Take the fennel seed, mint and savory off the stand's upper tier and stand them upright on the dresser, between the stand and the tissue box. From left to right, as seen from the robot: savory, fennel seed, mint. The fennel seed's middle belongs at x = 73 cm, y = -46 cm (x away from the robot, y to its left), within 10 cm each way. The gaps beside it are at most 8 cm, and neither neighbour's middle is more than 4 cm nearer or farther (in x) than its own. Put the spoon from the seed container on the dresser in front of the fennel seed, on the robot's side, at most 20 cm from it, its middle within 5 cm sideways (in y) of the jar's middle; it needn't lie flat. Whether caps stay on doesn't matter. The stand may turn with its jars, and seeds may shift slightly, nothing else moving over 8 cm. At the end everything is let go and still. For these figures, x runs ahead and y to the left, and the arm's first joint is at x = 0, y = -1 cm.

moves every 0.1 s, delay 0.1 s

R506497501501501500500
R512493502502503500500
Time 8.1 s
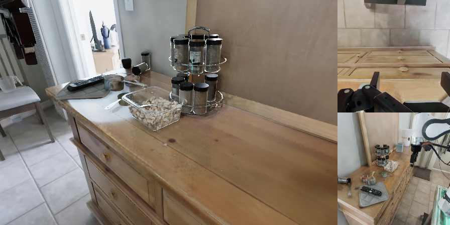C529 R415531369498600494430503571087e330445291

R531484507504507499500
R549475511506512498500
R572468517508517497471
R587465521509521497471
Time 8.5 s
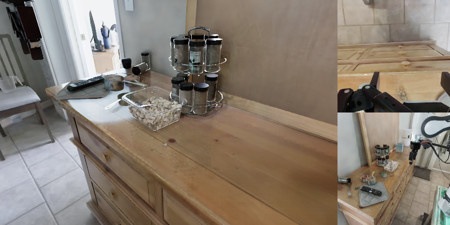C529 R422527370500600498434502575086e332444293

R596468525510523497474
R601471528511523497485
R604477529511523496495
R605480529510523495500
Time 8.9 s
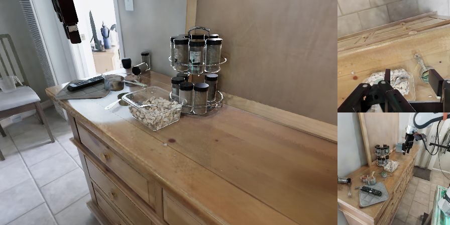C529 R448518375506599508451496587058e344441302

R606483529510523494500
R606484530509523494500
R607484529509522494500
R608483529509522493500
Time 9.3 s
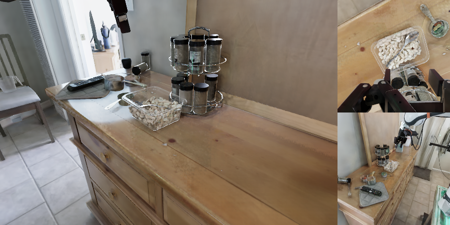C529 R476513382516598515470490595058e360441314

R600483527508520493500
R592484524507518493500
R571486520506514495500
R554488516505511496500
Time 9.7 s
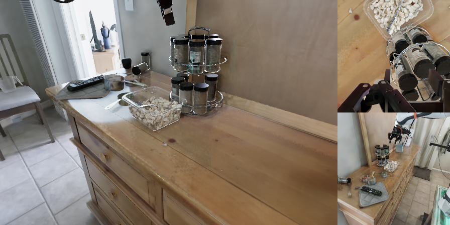C529 R502510388526595517488486598058e376445323

R535491512504507497500
R522492508503505498500
R514492505503503499500
R510493503502503499500
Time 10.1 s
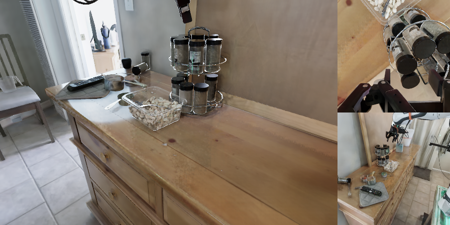C529 R511509391529594517493484598058e383448328

R508493503502502499500
R508494502
R507496502
R505498501
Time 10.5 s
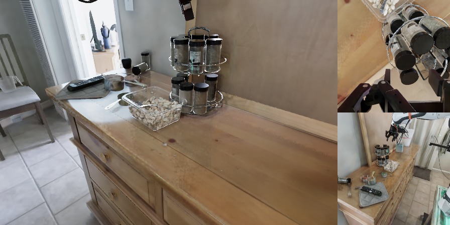C529 R513507391530594518494483598058e383449328

R503500501
hold
hold
hold
